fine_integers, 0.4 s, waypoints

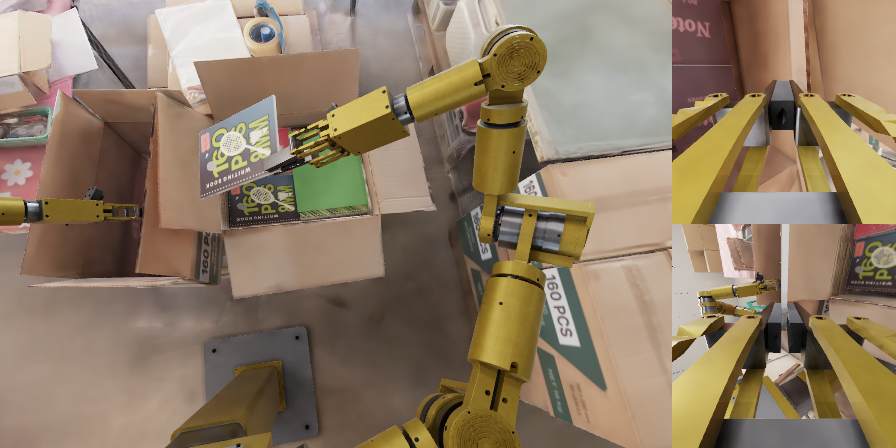R 479 -221 611, 0 82 -57, -1 -57 -82, 5. L 507 87 352, 14 -60 -79, -18 -80 58, 0. Camera 228 -247 1139, 24 -11 -96, -15 -99 8
47911,-22100,61098,-21735,84,65,505,50721,8687,35151,24899,-1641,2550,0

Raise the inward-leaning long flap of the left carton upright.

47914,-22115,61107,-21740,70,2,13,50425,6709,36651,24896,-1651,2598,0
